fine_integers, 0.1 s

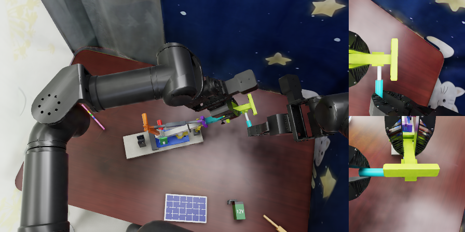R 460 -156 155, -1 47 -88, 42 -80 -43, 13. L 512 -86 171, 27 -49 -83, -89 -45 -2, 16. Camera 148 14 969, 35 9 -93, 26 -97 0
46041,-15633,15520,-25935,-5691,-1226,1279,51213,-8556,17137,23406,-14520,7336,1603

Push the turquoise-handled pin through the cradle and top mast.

46226,-15430,15517,-25915,-5682,-1208,0,51221,-8453,17135,23402,-14529,7331,0
